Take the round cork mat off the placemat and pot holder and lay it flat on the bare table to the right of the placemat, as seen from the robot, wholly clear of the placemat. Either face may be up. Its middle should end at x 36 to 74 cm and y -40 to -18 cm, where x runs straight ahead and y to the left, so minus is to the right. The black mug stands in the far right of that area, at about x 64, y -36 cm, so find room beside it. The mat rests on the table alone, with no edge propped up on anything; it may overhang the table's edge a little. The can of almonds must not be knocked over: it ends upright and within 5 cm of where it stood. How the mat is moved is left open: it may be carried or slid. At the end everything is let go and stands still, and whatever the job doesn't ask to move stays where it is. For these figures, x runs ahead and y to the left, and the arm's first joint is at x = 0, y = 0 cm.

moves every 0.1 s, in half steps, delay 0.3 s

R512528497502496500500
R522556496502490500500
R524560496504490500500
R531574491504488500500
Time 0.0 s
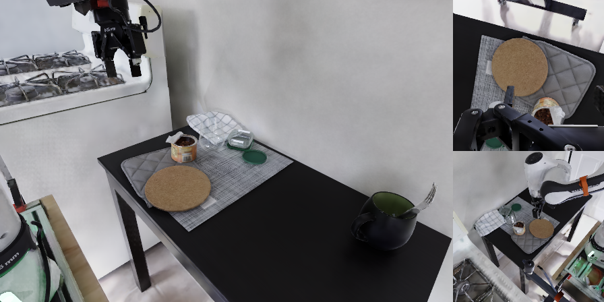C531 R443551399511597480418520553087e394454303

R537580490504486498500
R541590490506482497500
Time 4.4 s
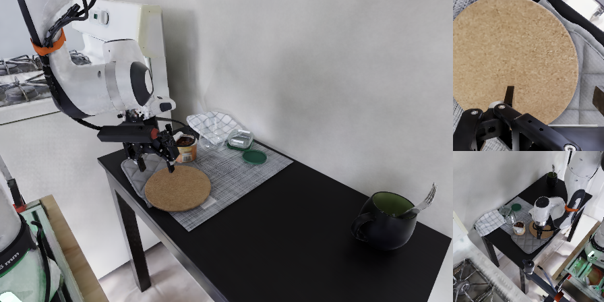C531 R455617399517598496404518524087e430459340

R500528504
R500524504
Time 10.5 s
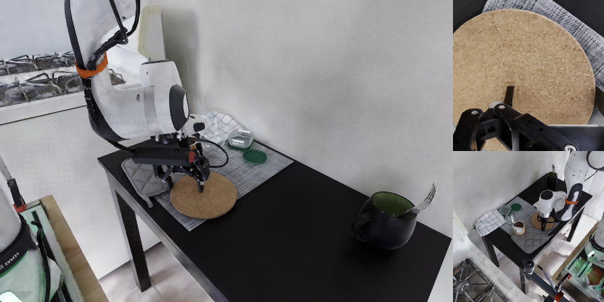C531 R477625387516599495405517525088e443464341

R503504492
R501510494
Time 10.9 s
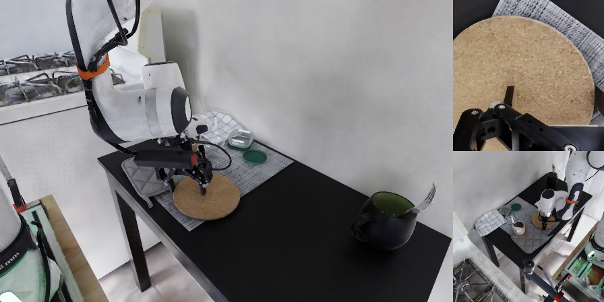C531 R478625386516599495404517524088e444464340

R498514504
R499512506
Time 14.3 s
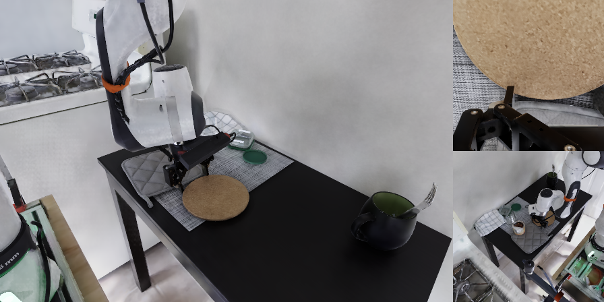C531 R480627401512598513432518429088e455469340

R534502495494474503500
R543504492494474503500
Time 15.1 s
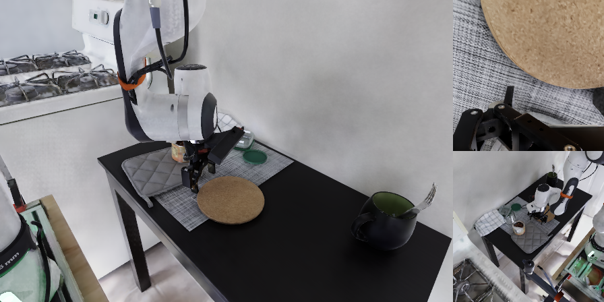C531 R490628401506599508452510413088e463473333

R564520480497514510500
R566514472499516508500
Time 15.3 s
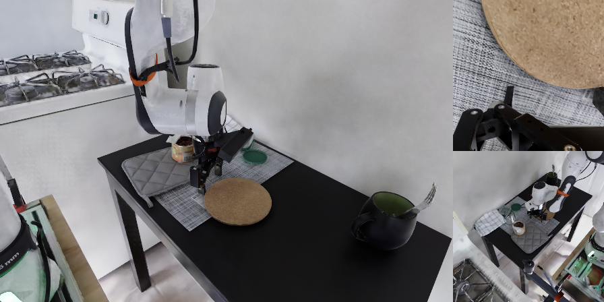C531 R494629400504600502451503413088e465475332

R570512459499518508500e527520471
R583506446499526508500
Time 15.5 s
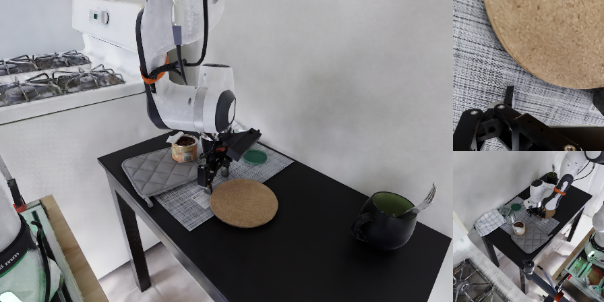C531 R499629400503600500447502415088e467476332

R585510438501526508500e527518463
R590512427501530508500
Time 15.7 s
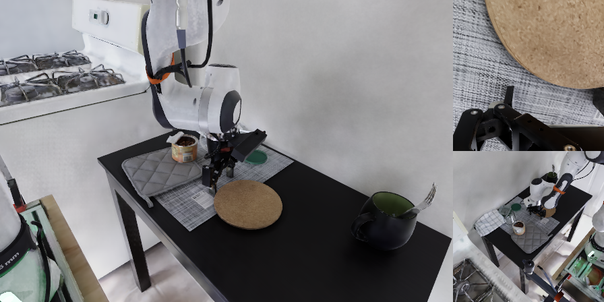C531 R503629399503600500444502417088e468477331

R582516428501526506500
R583520420501532508500e528522461
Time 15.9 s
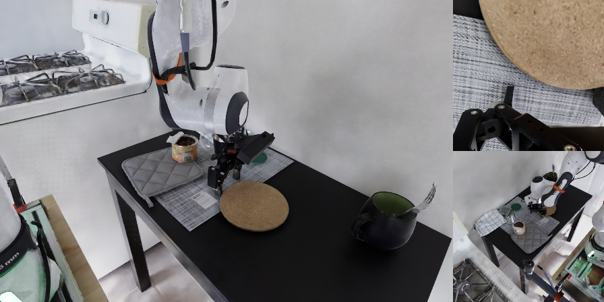C531 R508629396502600500438502421088e469478329

R593520405501534508500
R589524403501534508500e530524455
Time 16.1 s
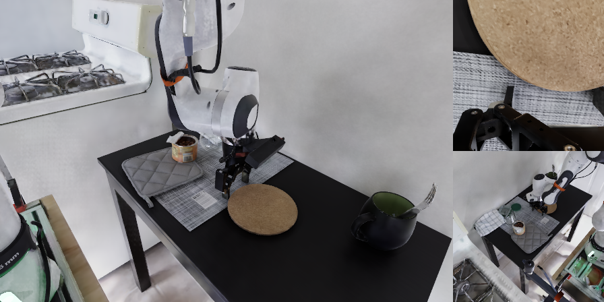C531 R511629394503600500436502423088e470478328

R591526399501532508500
R561528422501516508500
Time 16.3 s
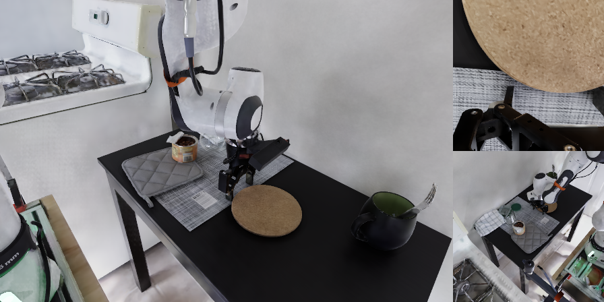C531 R514629392503600500433502425088e470478327

R528528451501504508500
R513528465501498508500
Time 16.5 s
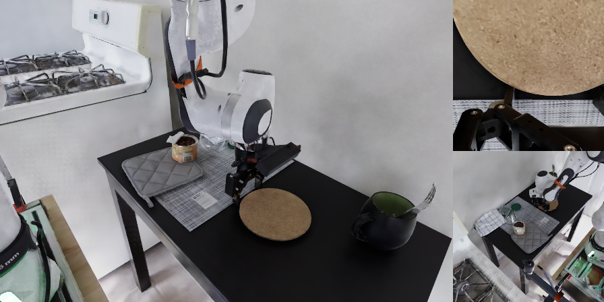C531 R523629384503600500425502434088e471479324

R511522465501498508500e516516482
R513520463501498508500
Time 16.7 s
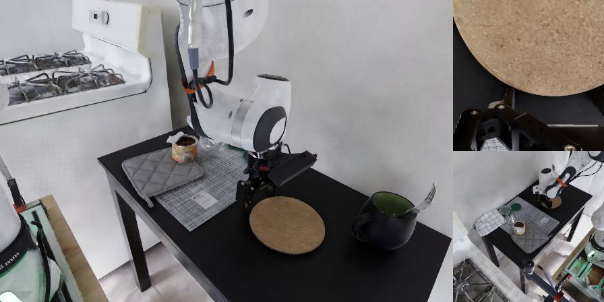C531 R527629381504600500423503436088e472480322

R516522456501496510500e516516478
R520522452501496510500
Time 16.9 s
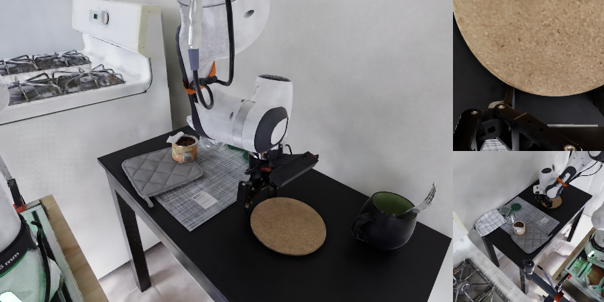C531 R527629381504600500423503437088e472480322

R516518456501496508500
R514518458501496510500e514514479
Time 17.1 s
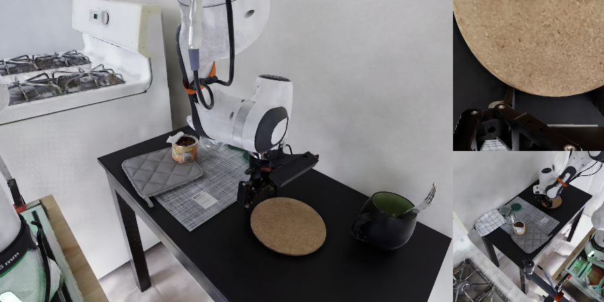C531 R528629380503600500423503437088e472480322

R512518459501496510500
R505512467501496508500e512512483
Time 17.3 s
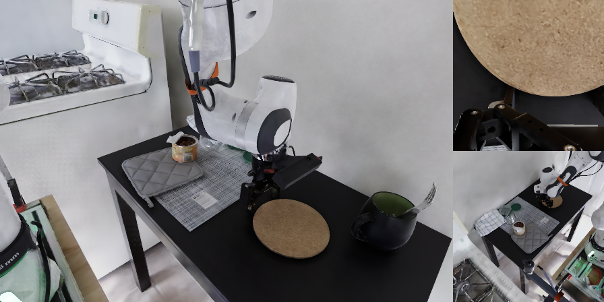C531 R528629379504600500422503437088e473480321

R503514470501494508500e513512485
R500516476501494508500
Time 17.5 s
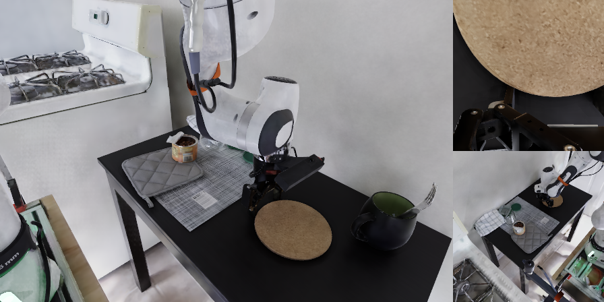C531 R530629378504600500422503437088e473480320

R500500500500500500500
hold
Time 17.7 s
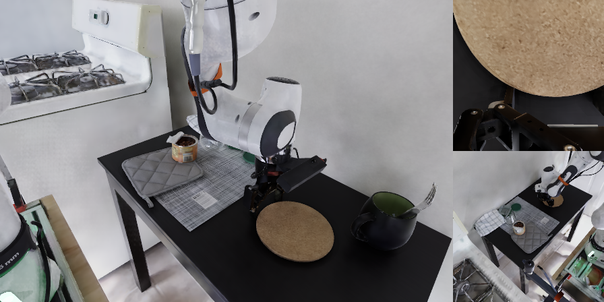C531 R531629376503600500422503437088e473480320

hold
hold
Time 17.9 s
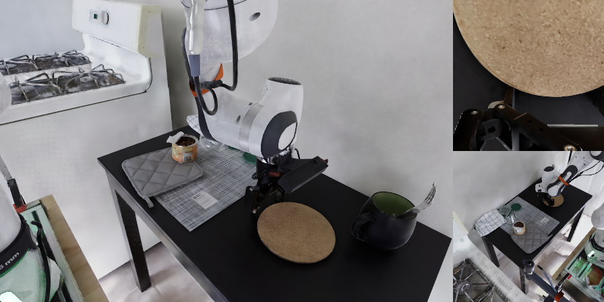C531 R531629376503600500422503437088e473480320

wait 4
R493486509
R488474517
R480440524
R475410529
R474380521
R472362507
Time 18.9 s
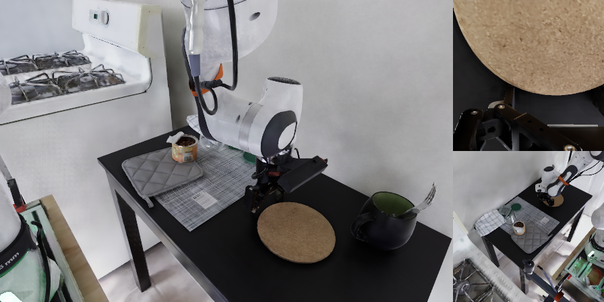C531 R530629378504600501422503437088e473480320

R473392490
R472428479
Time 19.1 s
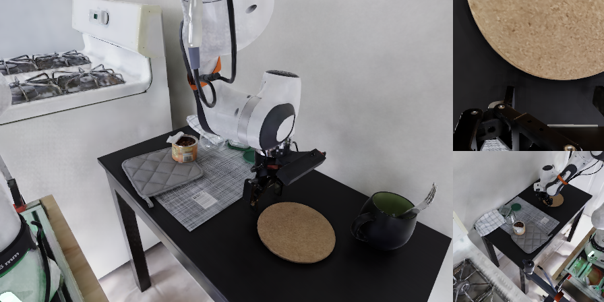C531 R530623382504600502422504438088e470477320

R471464475496496502500
R470484477498496504500
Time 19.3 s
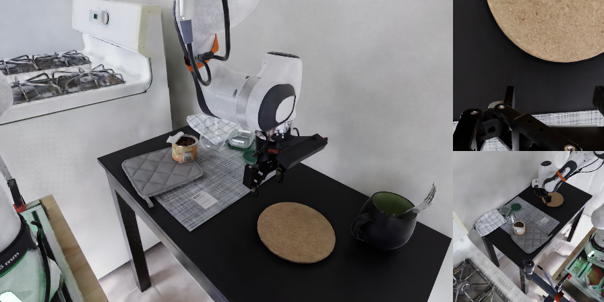C531 R531614384505600502421505438088e466473320

R472490481499496506500
R477486486498496504500
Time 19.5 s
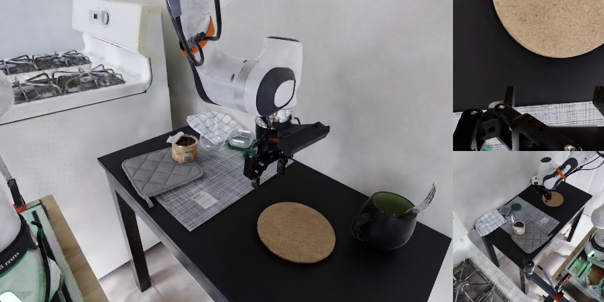C531 R530611383506600501421505438088e464471320

R483484488
R487484491
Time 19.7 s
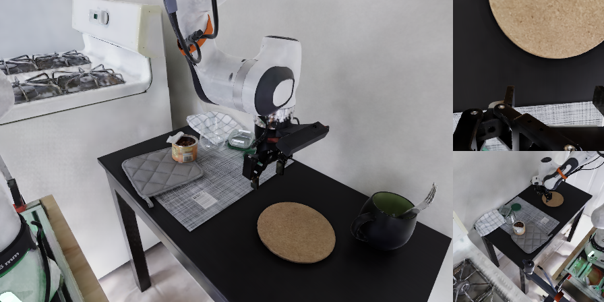C531 R529611382505600501421504438088e463471319

R491488495
R496494498
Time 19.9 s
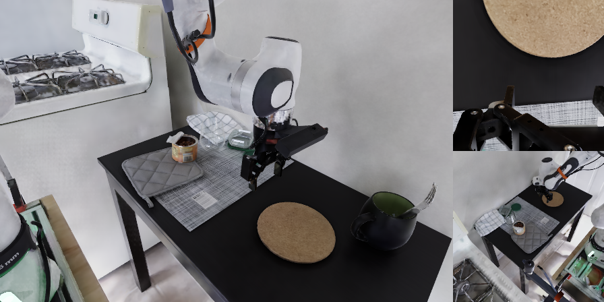C531 R528611382503600501422503438088e462470319

hold
R502504502
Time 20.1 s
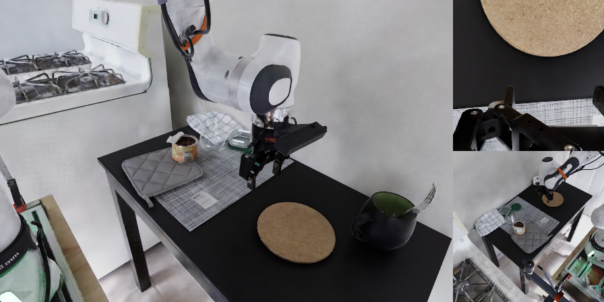C531 R527609381504600500422503437088e461469319

R504504502
R504504502
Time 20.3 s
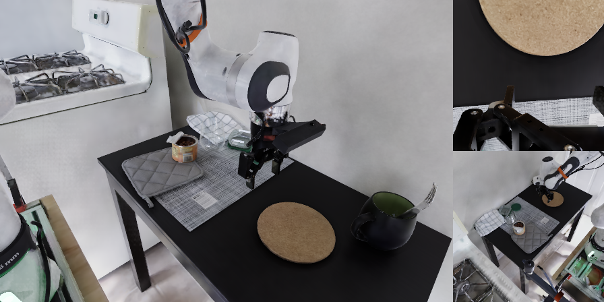C531 R526609381504600499422503437088e460468319

R504504502
R504504504
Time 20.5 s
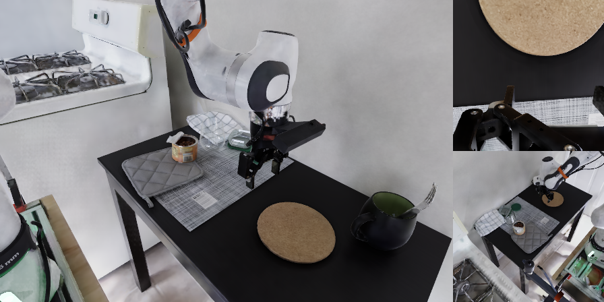C531 R526609381504600499422502437088e460468319

R504504504
R504504504
R504504504
R504504504
R504504504
R504502504
R504502504
R502500502
R502500502
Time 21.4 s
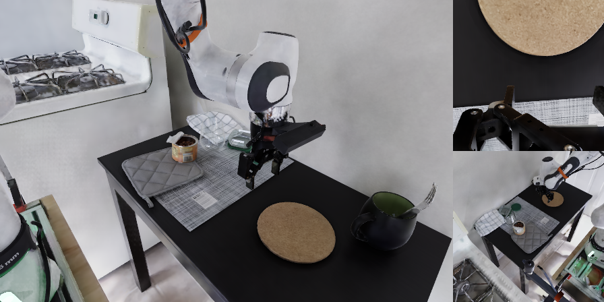C531 R526609381503600500422502437088e460468319

hold
hold
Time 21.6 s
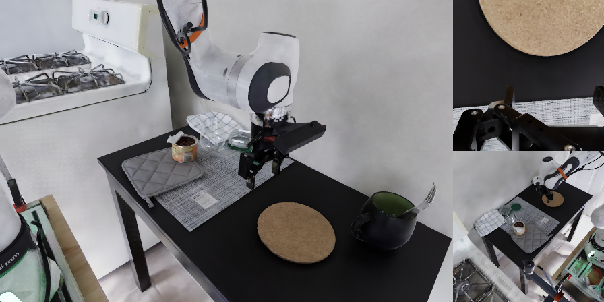C531 R527609381503600500422503437088e461469319

hold
hold
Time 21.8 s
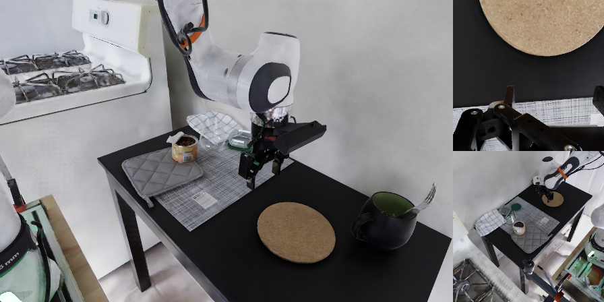C531 R527609381503600500422503437088e461469319

hold
hold
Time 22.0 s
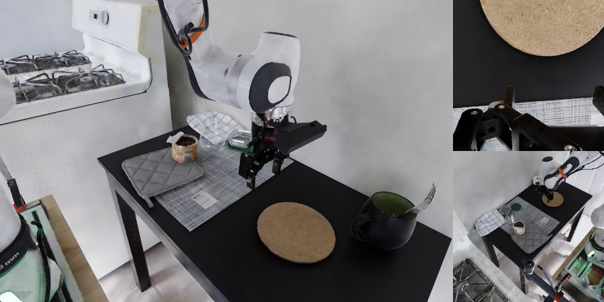C531 R527609381503600500422503437088e461469319

hold
hold
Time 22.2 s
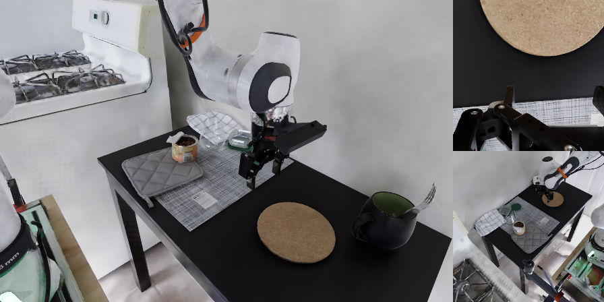C531 R527609381503600500422503437088e461469319

hold
hold
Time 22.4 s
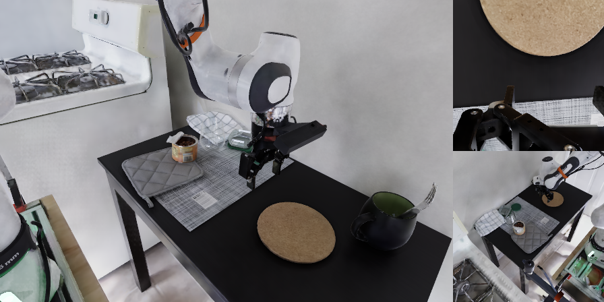C531 R527609381503600500422503437088e461469319

hold
hold
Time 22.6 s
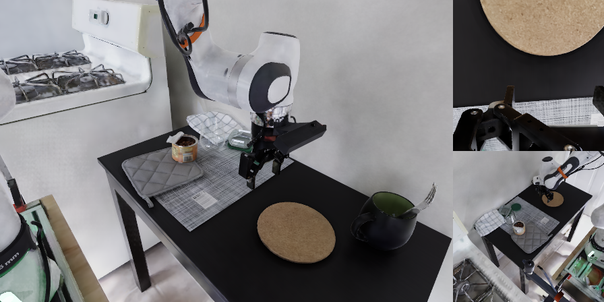C531 R527609381503600500422503437088e461469319

hold
hold
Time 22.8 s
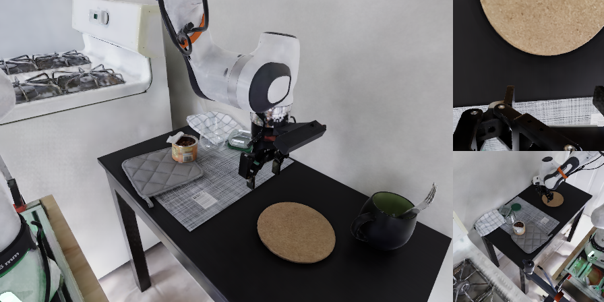C531 R527609381503600500422503437088e461469319

done
